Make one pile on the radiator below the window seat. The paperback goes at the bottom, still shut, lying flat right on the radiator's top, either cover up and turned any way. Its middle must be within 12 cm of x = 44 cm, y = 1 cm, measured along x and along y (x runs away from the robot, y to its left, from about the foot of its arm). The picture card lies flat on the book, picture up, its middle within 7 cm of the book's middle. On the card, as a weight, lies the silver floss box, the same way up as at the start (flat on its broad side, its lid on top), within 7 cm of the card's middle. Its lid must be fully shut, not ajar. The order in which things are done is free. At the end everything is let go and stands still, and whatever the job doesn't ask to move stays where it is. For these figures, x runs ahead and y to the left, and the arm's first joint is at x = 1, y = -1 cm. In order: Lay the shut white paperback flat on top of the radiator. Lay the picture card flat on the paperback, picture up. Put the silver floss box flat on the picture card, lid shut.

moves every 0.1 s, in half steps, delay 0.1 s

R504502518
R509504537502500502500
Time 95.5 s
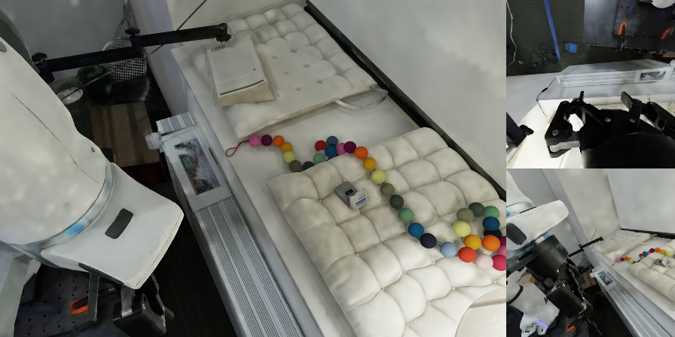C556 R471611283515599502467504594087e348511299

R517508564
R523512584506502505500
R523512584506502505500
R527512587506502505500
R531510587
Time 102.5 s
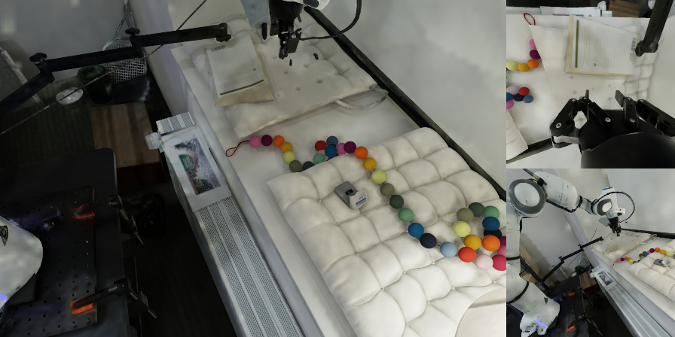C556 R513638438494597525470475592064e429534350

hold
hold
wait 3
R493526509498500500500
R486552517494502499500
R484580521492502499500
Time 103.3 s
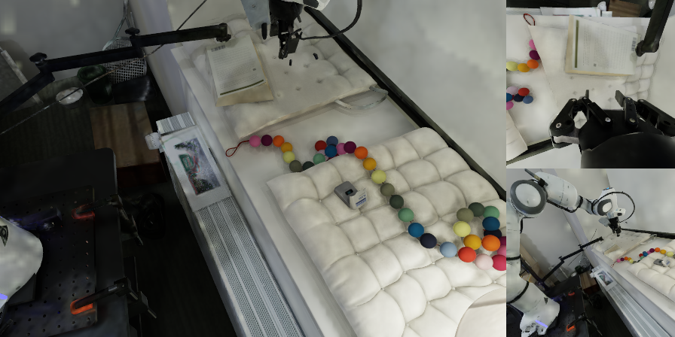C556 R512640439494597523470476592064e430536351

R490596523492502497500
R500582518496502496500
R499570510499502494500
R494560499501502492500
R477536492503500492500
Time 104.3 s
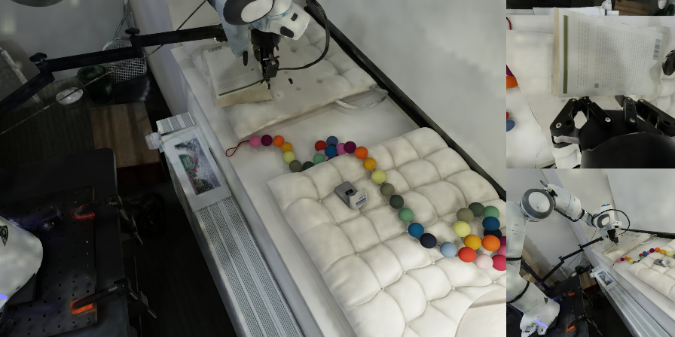C556 R501659441493598519469480593064e430539355

R441486465502494496500
R453488468
R471466467510500497500
R487442467516506497500
R498410460528512498500
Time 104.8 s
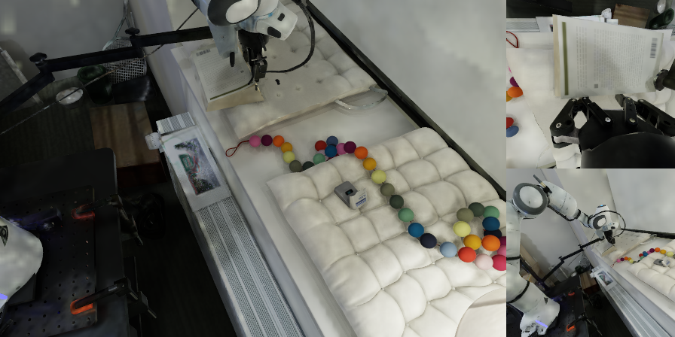C556 R495657439494598521469478593064e426533351

R502386452538518499500
R486394435544520498500
R465416419544522498500
R440448406543524496500
R423474397541524496500
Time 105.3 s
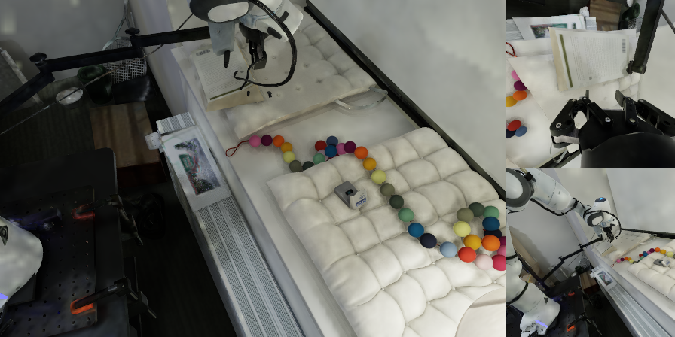C556 R495640434495588548483452586064e422523340

R434490408525518492500
R434498402523520492500
R436496400525522490500
R449496415519518490500
R450504405521520490500
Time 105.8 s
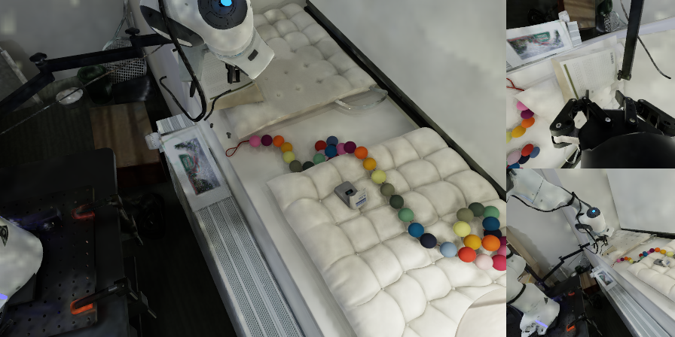C556 R484639425500574567494433574064e416515330

R446510403525524492500
R438522402531526495500
R436530400535526495500
R442534407533524495495
R451534413529524494495
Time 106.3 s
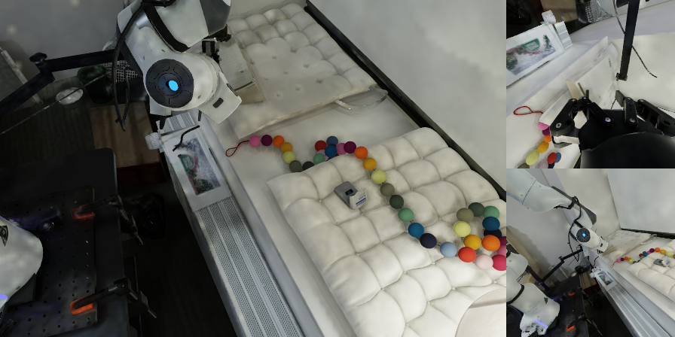C556 R474643414511557581505418557064e413512325

R460530424525522494500
R473520439515516493500
R476520448510514495500
R480520454508512495500
R480524456506512497500
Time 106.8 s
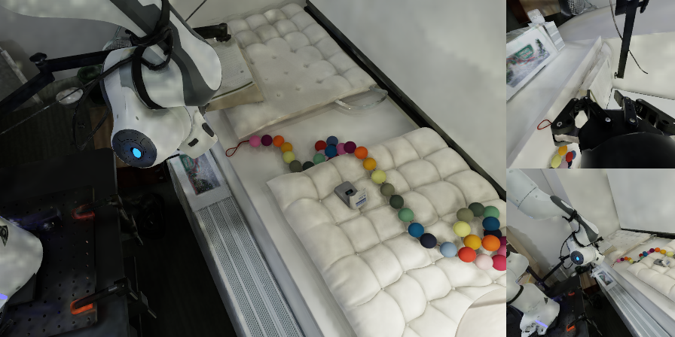C556 R470646408519544588509410543059e415512322

R482526454506512497500
R484528454504512496500
R484526454504512496500
R484526456504512496500
R486526459502510498500
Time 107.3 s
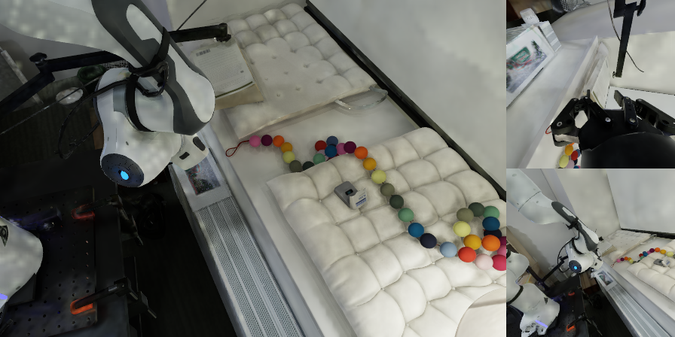C556 R467648406522538590510407536059e417514321

R489522461500510498500
R493520465496508498500
R495516467494508495500
R495514469494506495500
R492514471494506495500
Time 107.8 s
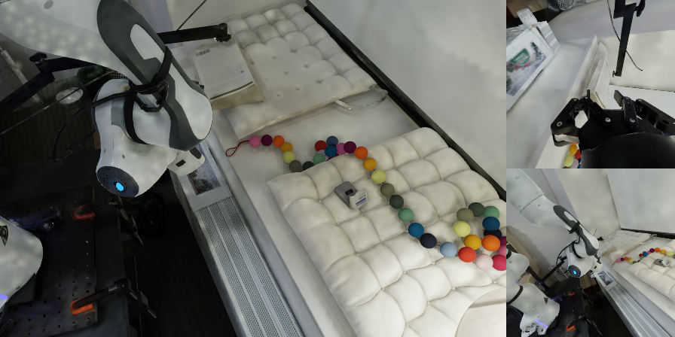C556 R467649405523536591511407534059e419515321

R493514469494506497500
R492512473494504497500
R496506480
R499500490
R500496496
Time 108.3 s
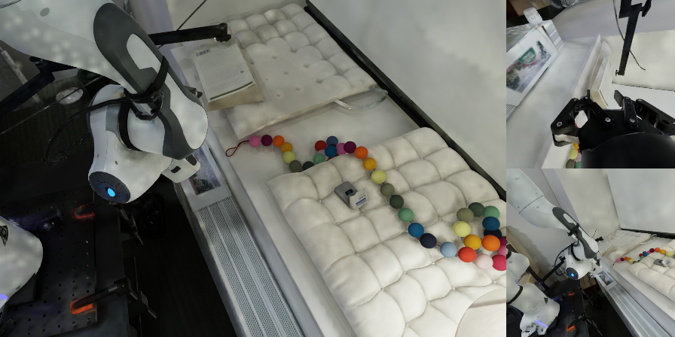C556 R466652401526537589511407536059e419515320

R500494500
R500494500
R500494500
R498496502
R498498502
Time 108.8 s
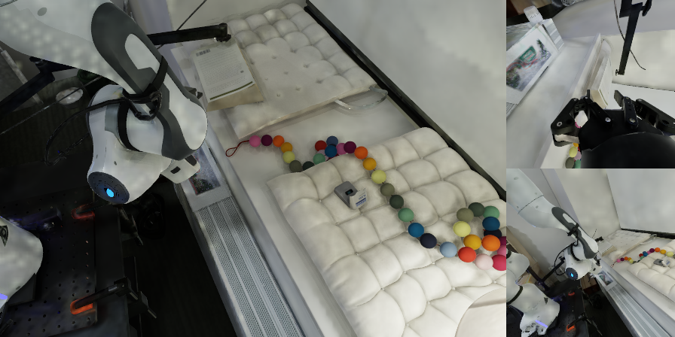C556 R466651401526537589510407536059e419514320

hold
hold
hold
hold
hold
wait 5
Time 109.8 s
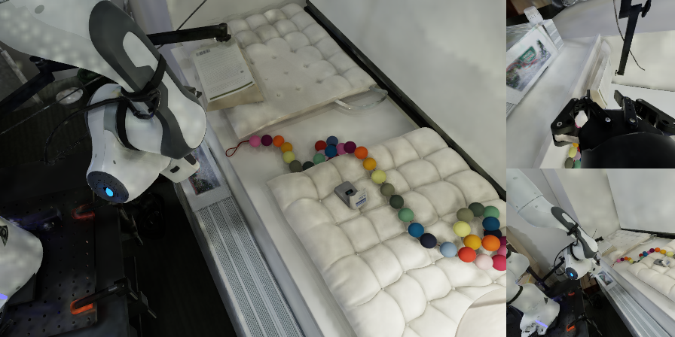C556 R466651401526537589510407536059e418514320

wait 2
R507508513506500499500
R514516525514498497500
R524528546527494494500
R533544563535492491500
R538556572533492489500
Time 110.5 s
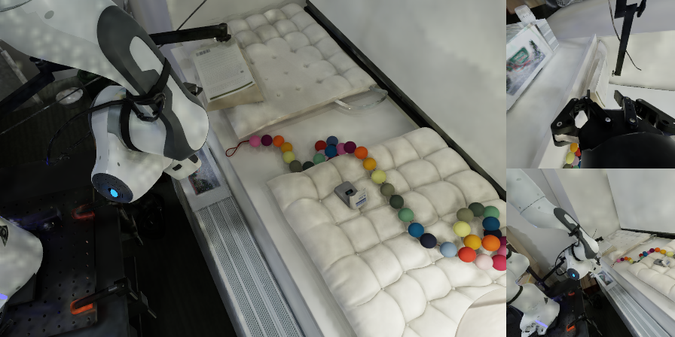C556 R467650406524529592509404528059e424518321

R540564574531494491500
R534556569523496492500
R527546561517498491500
R520532542511498493500
R516522525507498493500
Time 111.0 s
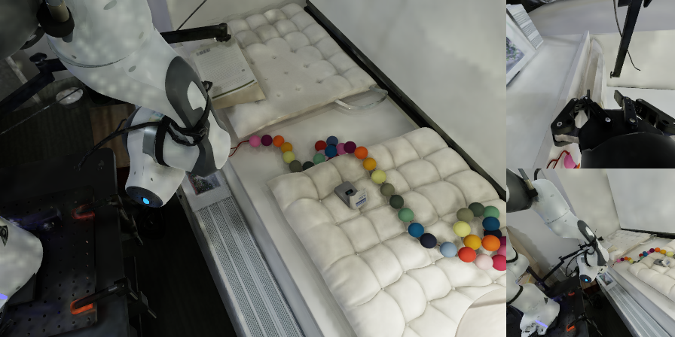C556 R471656418523517596506401516060e438530322

R513516511505500492460
R510512503505500494460
R508512499503500494460
R506514499503500494460
R503504490506500495463
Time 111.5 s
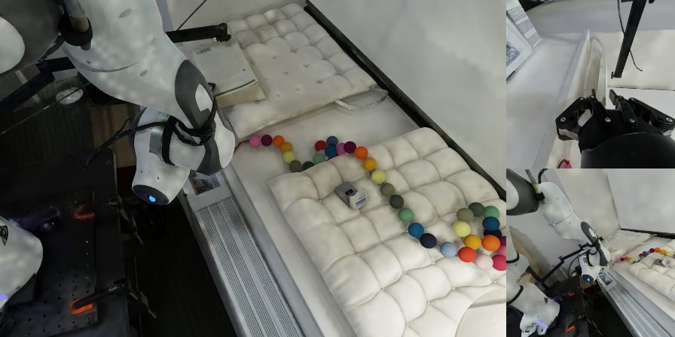C556 R472657419523516596505401515031e440532323

R500496482508500495469
R493494461506500497470
R489494441504500498471
R485494418504500498472
R480494404504502498473
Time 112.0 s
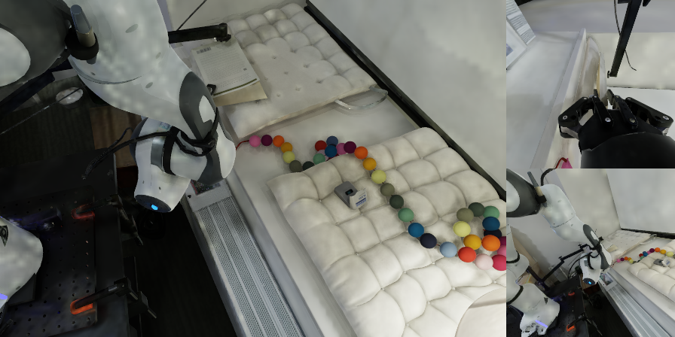C556 R472655415523508597502400508026e442534320

R481480396504500498474
R483466396
R496430405502494498490
R507396414502490498490
R507402440502492500490
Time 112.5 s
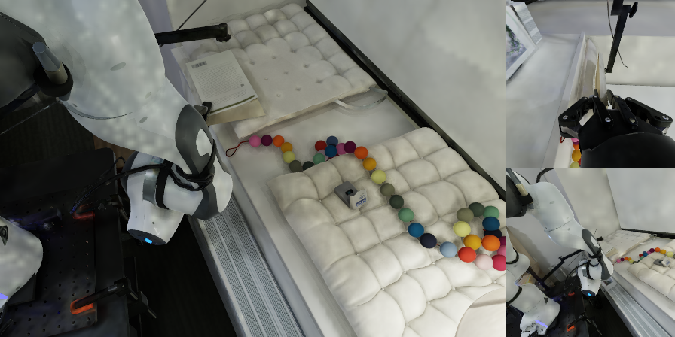C556 R472653399521506598501400506026e441531313

R501418464502494502490
R489440483
R483458492
R482468494
R486470495
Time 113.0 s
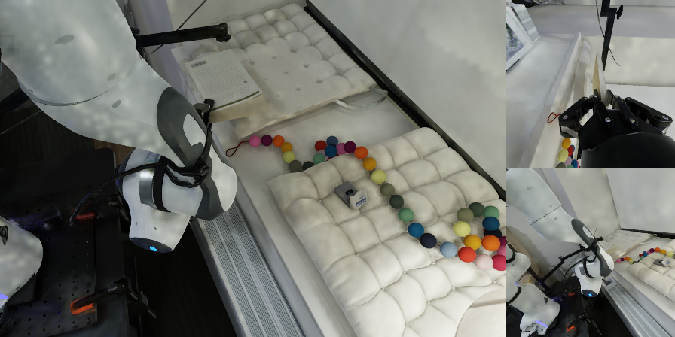C556 R473646395519507598500400507025e434525311

R490470495
R496474496
R500482496
R502490498
hold
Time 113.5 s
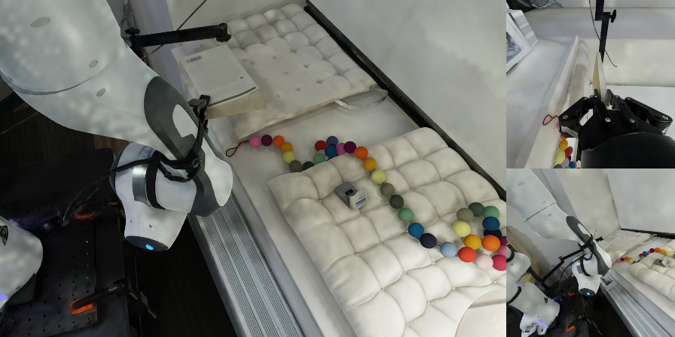C556 R472642395518506598501400506025e432522311

hold
R502504502
R502504502
R502504502
R502506502
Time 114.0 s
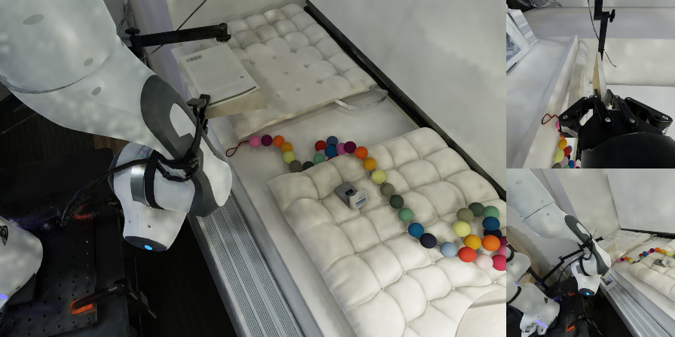C556 R472642395518506598502400505025e431522311

R502506502
R502506502
R502506502
R502506502
R502504502
R504502500
R504502500
R504500500
hold
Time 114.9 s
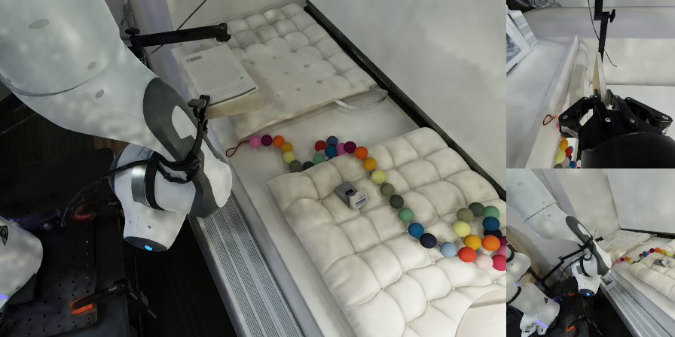C556 R472642395518506598502400505025e432522311

hold
hold
hold
hold
R496496474496498502490
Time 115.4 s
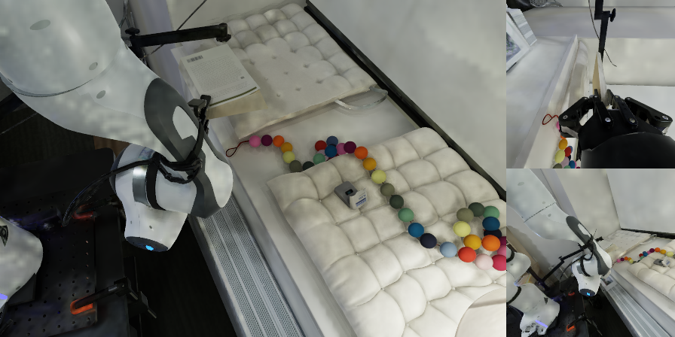C556 R472642395518505598502400505025e432522311

R493490447492498503490
R491484419485498507490
R491478399481500510490
R485470392479500512490
R483468394477498514490
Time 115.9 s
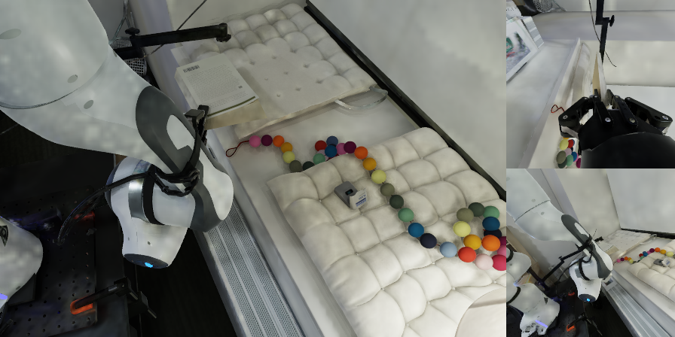C556 R471642383516510598503400509025e428520307

R479468396475498514490
R479470396473498514490
R485476422479502510490
R487476423479502510490
R485478418479502510490
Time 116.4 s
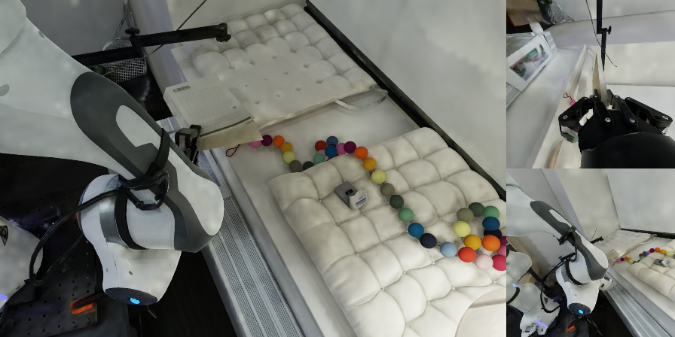C556 R469638367512520597507402519025e417513304

R484478406477500512490
R491480423479504510490
R493480419479504508490
R493484417479504508490
R490486405477502510490
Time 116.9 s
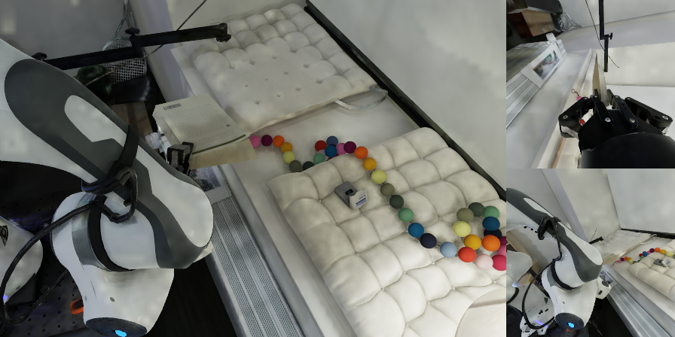C556 R466636353507529595511405528025e409509303

R497488423481504508490
R503494420481504506490
R507502418481500506490
R508510406481498508490
R513508425483500507490
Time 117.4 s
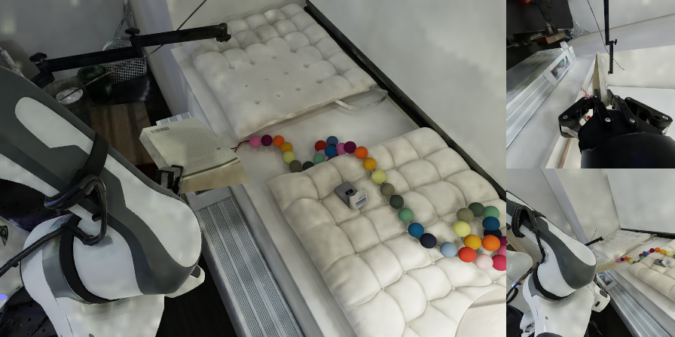C556 R463637338503538593513408537025e405508301

R519522425486500505490
R521536426488496505490
R521550418487494507490
R522544434492496505490
R525556438494494503490
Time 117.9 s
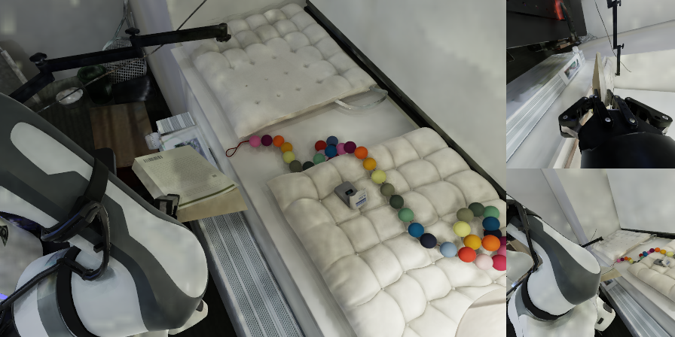C556 R463641326497544590513411544025e409511297

R527568444496492502490
R527578440498488502490
R526564452498492500490
R528572456500490500490
R528576460502488498490
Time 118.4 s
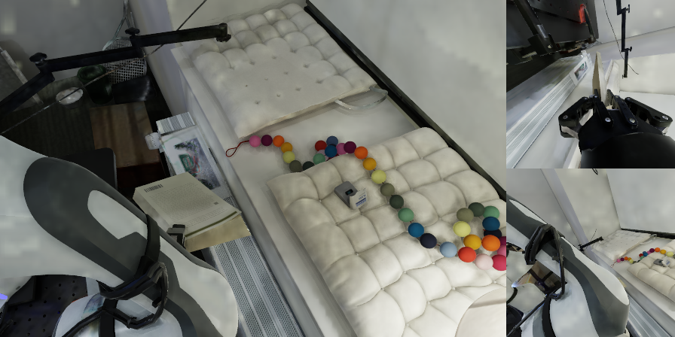C556 R465652319491545589511412546025e420517291

R530586460502486498490
R527566468502490498490
R527570470506488501490
R527574472508488501490
R527584470508486499490
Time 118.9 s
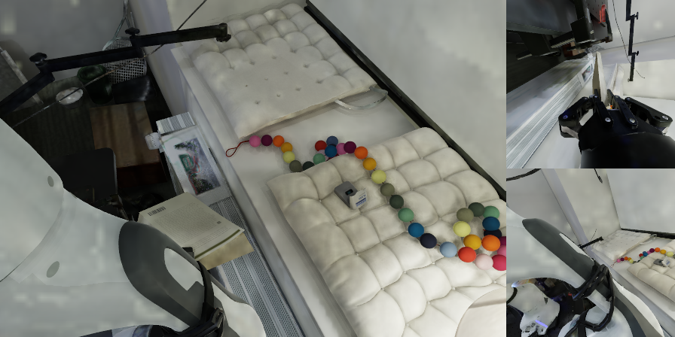C556 R467666313483543589507411545025e434530285

R524568476506490499490
R524574482508490499490
R521578486512492499490
R523588484514490499490
R521570488512494499490
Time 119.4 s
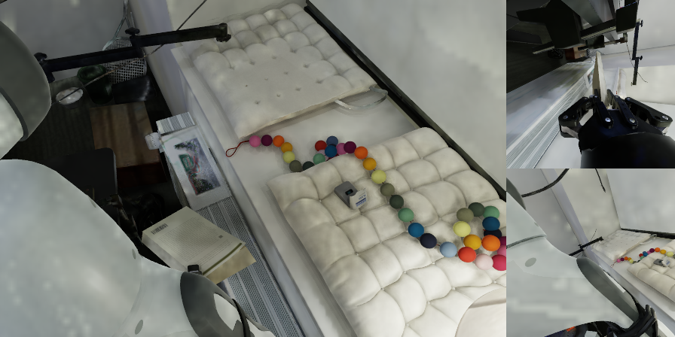C556 R469680310477539589504409541025e443545280

R517576491516496499490
R512580497520498500490
R510588501524498498490
R510570501518498500490
R503572510524504498490
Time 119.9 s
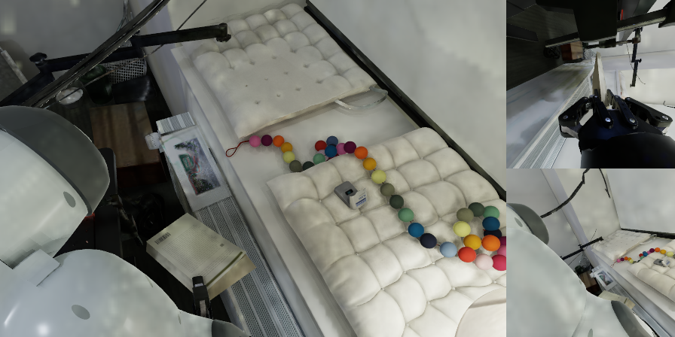C556 R469695310476529593503405530025e448563273

R498572522530508499490
R500560522530510499490
R500564524534518497490
R502568524539524493490
R517564512537534491490
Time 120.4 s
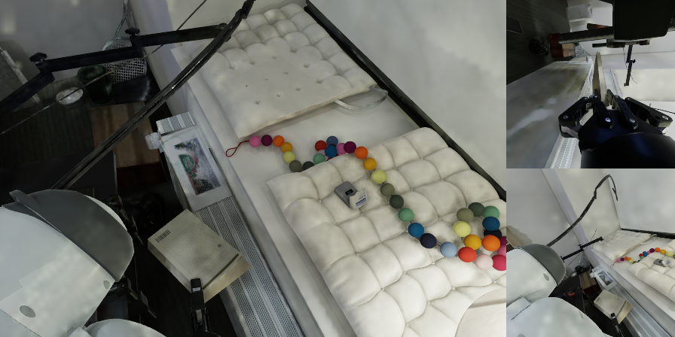C556 R466706315481511597503401512025e447583266

R530562499535540489490
R555546471525546486490
R570530452517546487490
R566514452509536491490
R562506453505530492490
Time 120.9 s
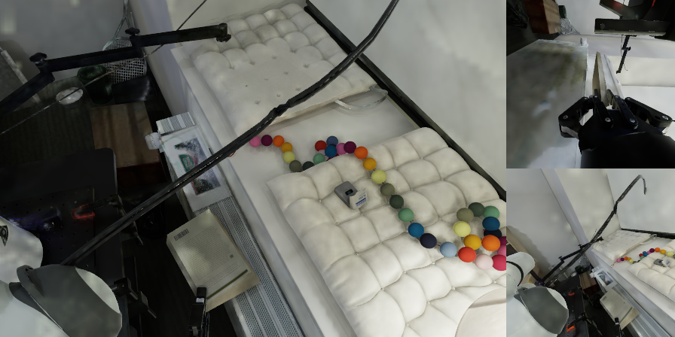C556 R470714312504497600497400497025e440600258

R553504463503524492490
R542504478503518494490
R527512490502512498490
R516518499502508500490
R510522505
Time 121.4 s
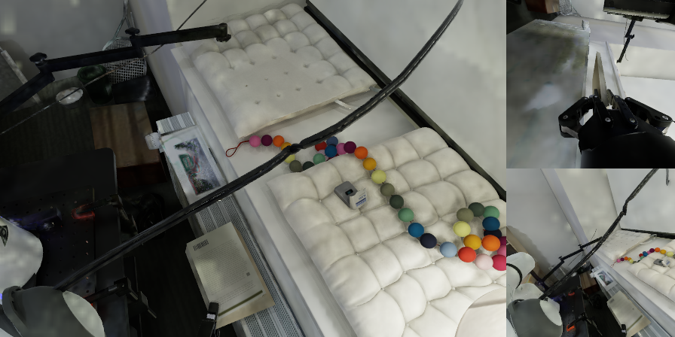C556 R477715305516496599493400497025e436603254

R507524507
R508524505502502500490
R508524505
R510518503
R508518505
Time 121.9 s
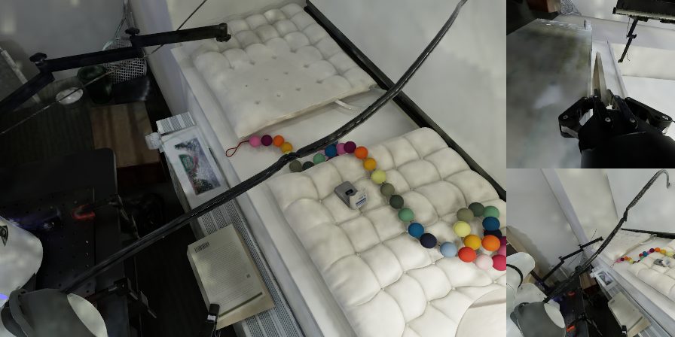C556 R477719305516496599492400497025e435607255

R506518505
R504518504
R504518504
R504516504
R504516504500500504533
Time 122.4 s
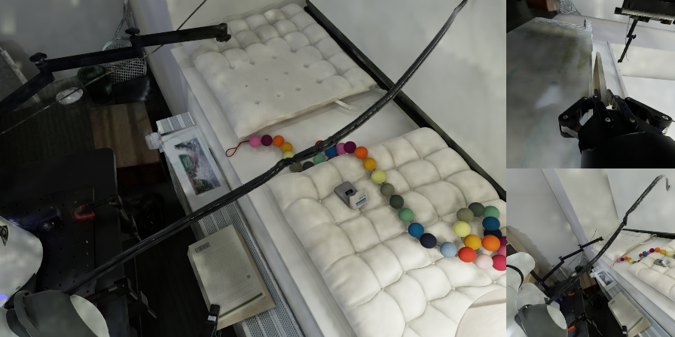C556 R477720305516494599491400496025e435610255

R504516504498500504533
R504514504498500504533
R504514502498500504524
R504512502498500504515
R502512500498500504506
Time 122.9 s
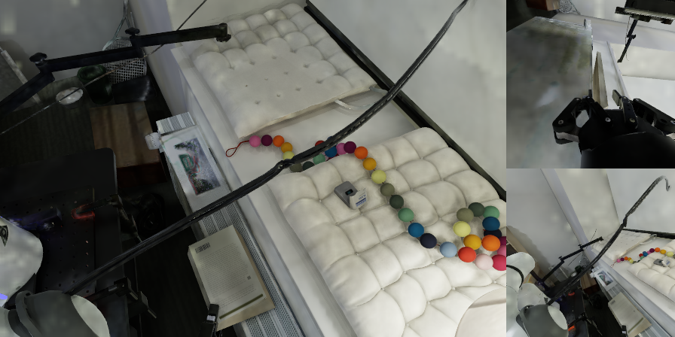C556 R478720305516494599491400495055e435611255

R502510500
R502508502
R502506502
R500504502
R500504500
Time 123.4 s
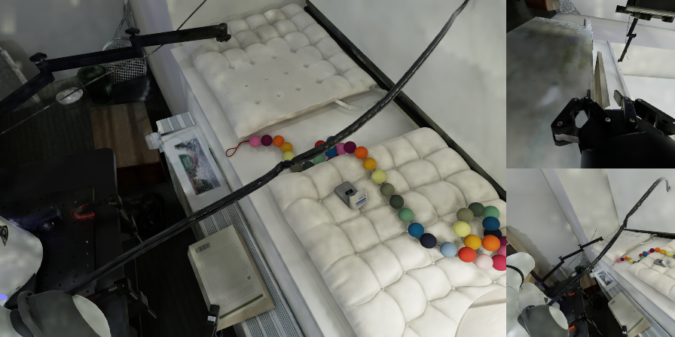C556 R478721306516494598493400495058e434611256

R498504498
R498504498
R498504498
hold
hold
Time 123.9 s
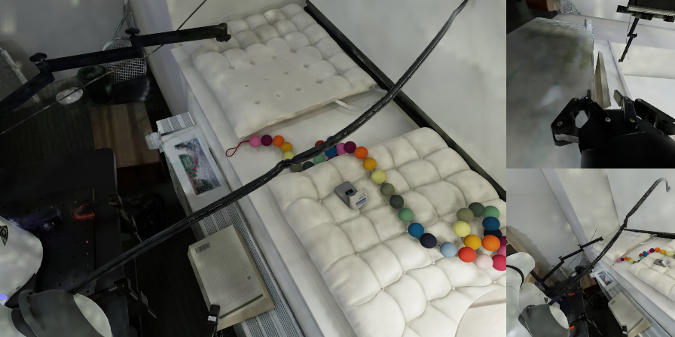C556 R478722306516495599493400496058e435611256

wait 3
R471496487499494506500
R444492473501486510500
R423488463501480514500
R425470463502470520500
R437456466504462526500
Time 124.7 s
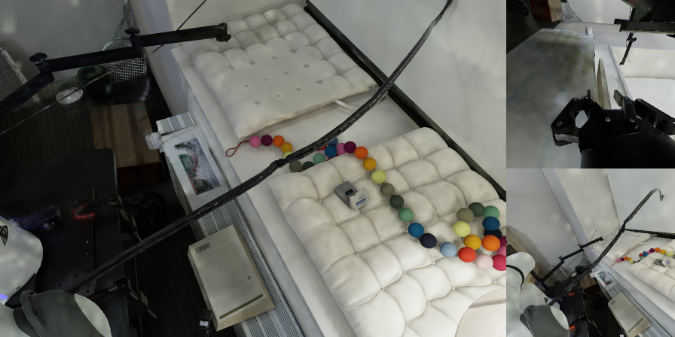C556 R470724302510498599500400498058e435611256

R456444474501456532500
R470442481497450534500
R479442488495448534500
R483442490493448534500
R483440492489450535500
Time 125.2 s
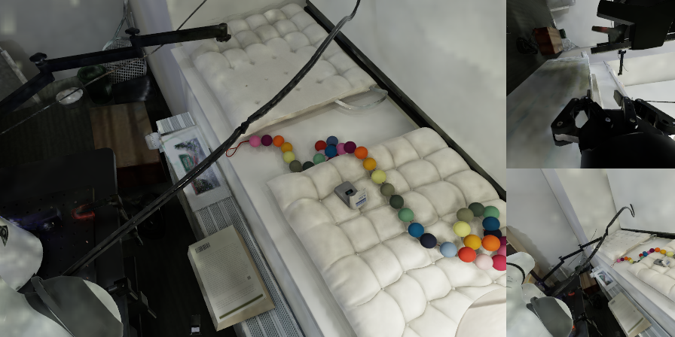C556 R465716298484500599520402503058e440606260

R483438492487452535500
R485426507479458536500
R490416519473464536500
R497400554465480529500
R501388584460494525500
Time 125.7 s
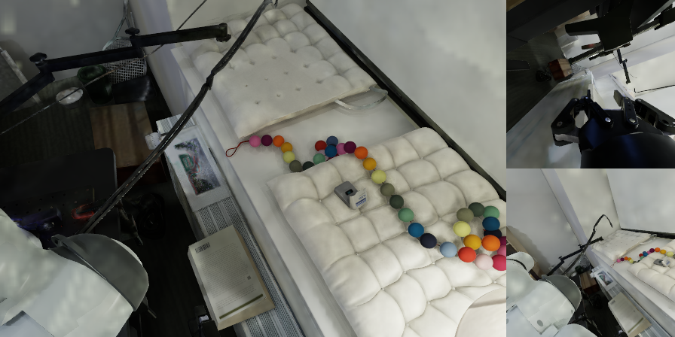C556 R467707301461508592536410523058e449594270

R503386609456512516500
R499382622455526510500
R493382628455534506500
R480382633457538508500
R459410597471528510500
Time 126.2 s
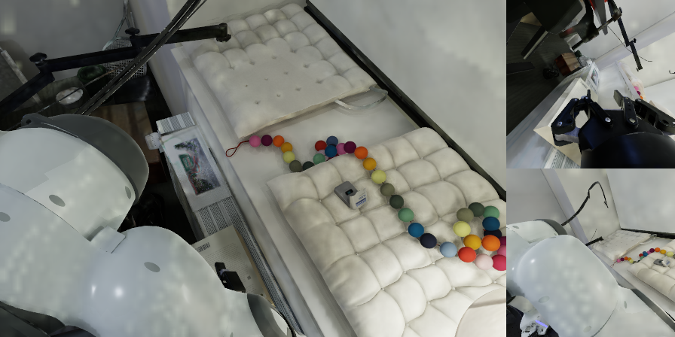C556 R477693320470529591543419540058e454567283

R451438560470534550500
R460464523468544590500
R474480502465554619500
R482490496467558630500
R488490499475542598500
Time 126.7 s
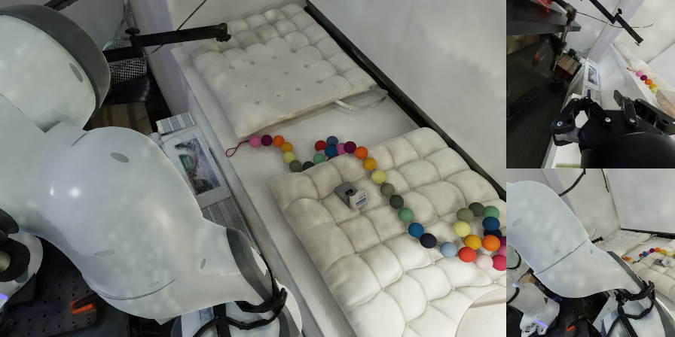C556 R473685329478537590581456538058e450548292

R490488503475542602500
R492486505474548616500
R492484505472556634500
R491482507472558638500
R489484507481542605500
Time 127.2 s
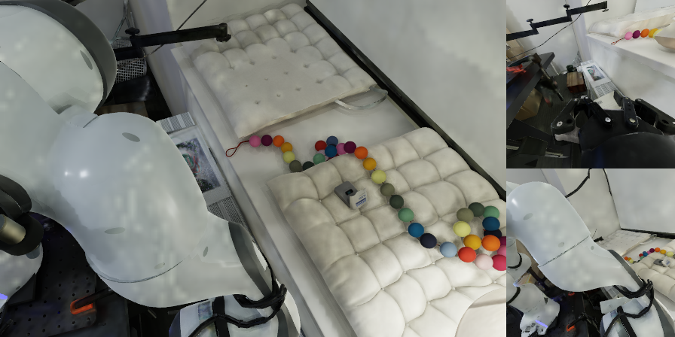C556 R473685329479540589593537505058e451548296

R490486505481544607500
R490488505478550619500
R490488505474556634500
R490490505474558636500
R489492507481542603500
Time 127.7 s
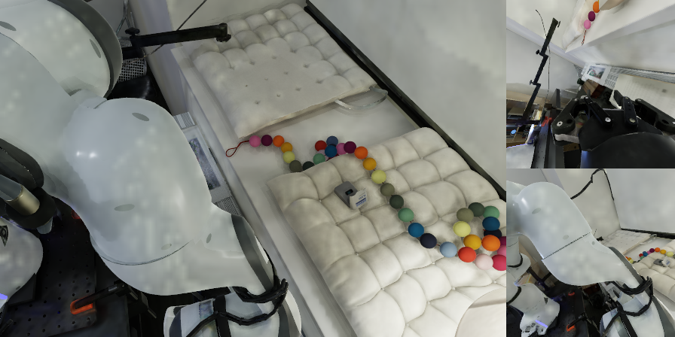C556 R473685329479540589540587470058e451548300

R477496534484534571500
R467498561484526547500
R460498569483520533500
R455498578480520526500
R456492585476520524500
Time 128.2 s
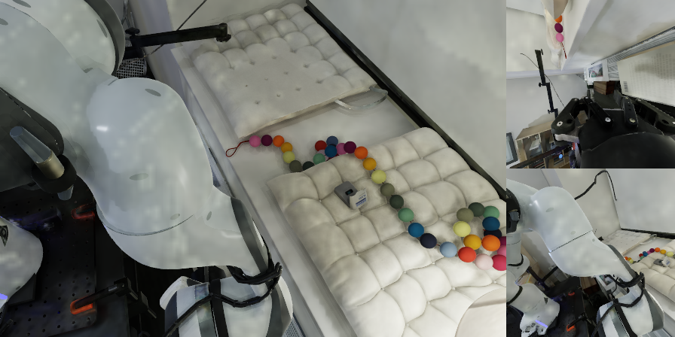C556 R470687337481543588502590456058e451546307

R461486575478518520500
R457484579476520520500
R457486581476522520500
R460484571478520518500
R457488575478522518505
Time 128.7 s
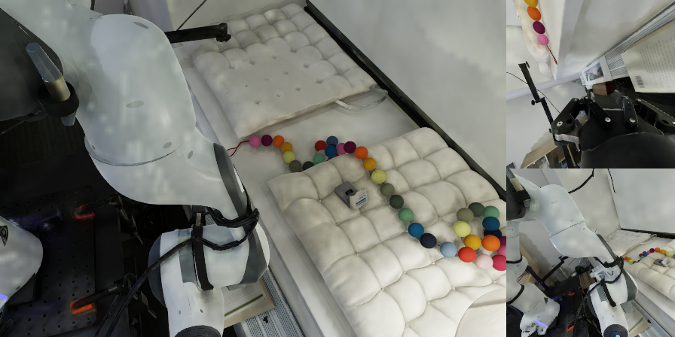C556 R464689351486554583484582444058e446539318

R459490577476524520505
R464490565481520516505
R460492569480520518509
R462496573478524520508
R469494560482522517506
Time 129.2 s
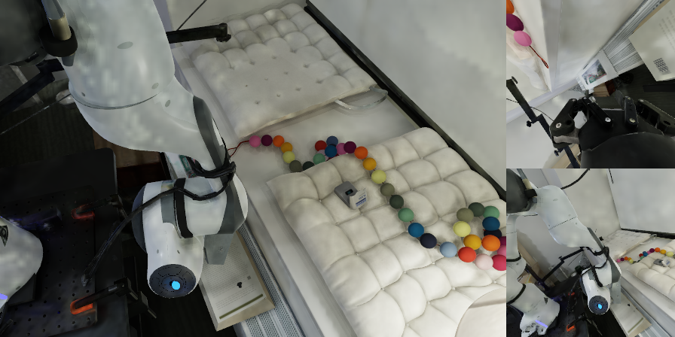C556 R458692365491564577466570437071e441535327

R466498567481522516507
R466502571478526518507
R473498558483520515507
R468502563482522517509
R470506568480528518507
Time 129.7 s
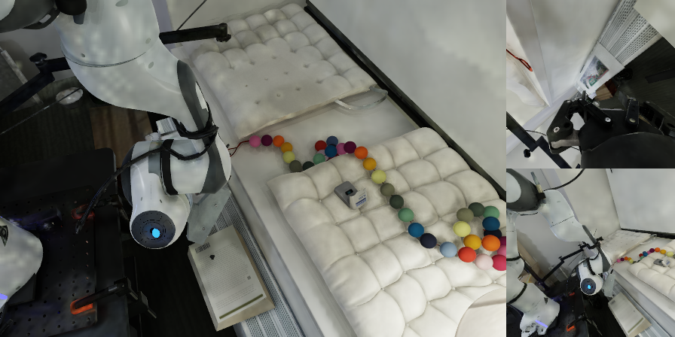C556 R453695377495572569450558436080e437533336

R479504554485522515506
R479508560483522515500
R485512561483522513500
R487514559485522513500
R485516557487520511500
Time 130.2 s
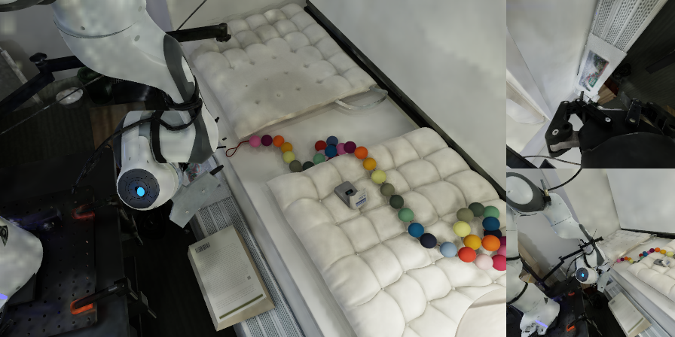C556 R448697387498579561435545439085e433533343

R488520549489516509500
R490522541491514509500
R493520536493510507500
R495518530494510505500
R498516528494508505500
